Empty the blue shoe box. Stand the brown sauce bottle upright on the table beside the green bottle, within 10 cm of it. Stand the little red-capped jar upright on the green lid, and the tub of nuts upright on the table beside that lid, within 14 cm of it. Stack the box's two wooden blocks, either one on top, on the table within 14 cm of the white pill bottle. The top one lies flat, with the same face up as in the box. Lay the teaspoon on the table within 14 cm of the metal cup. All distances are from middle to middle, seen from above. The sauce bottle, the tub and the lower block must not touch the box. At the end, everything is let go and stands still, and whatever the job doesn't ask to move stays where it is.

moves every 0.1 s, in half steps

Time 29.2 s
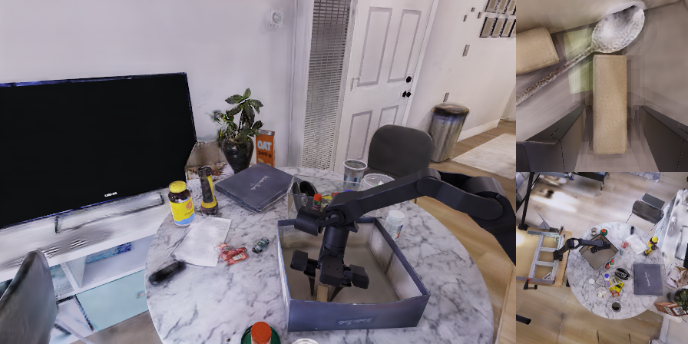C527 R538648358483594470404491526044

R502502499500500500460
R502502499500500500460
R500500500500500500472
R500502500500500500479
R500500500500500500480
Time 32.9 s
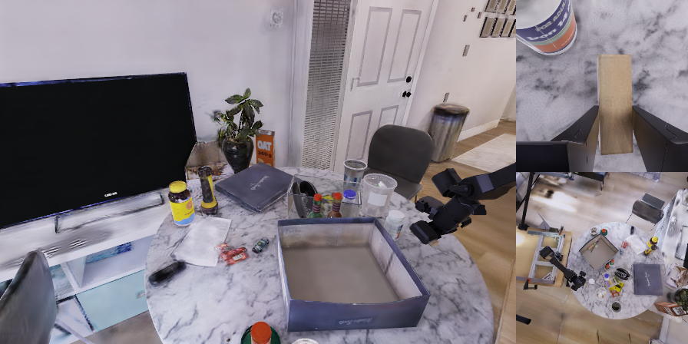C527 R633643405493594533592494538022

R501512502
hold
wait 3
R498510501
R498524501
R500528500
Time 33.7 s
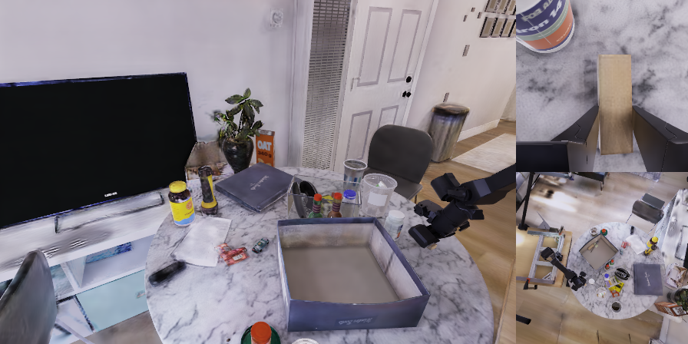C527 R633646405493594533592494538022

R500522500
R500516500
R500512500
R499506498
hold
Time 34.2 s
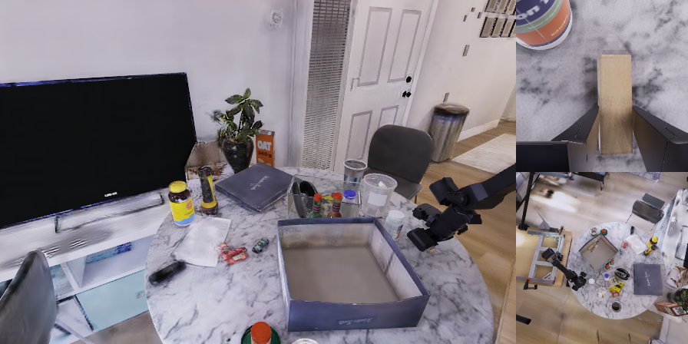C527 R633649406493594533592493538022

hold
hold
R500502500499500498540
R502502499499500498540
R501480492500500500540
R503454485501500502540
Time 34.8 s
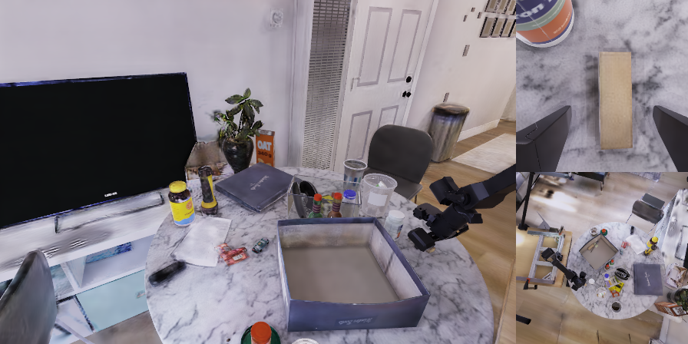C527 R633647404493594533592493538070

R489424468496502501521
R474402457493504501511
R444396445486506502500
R424404441480508501500
R405418436476510499500
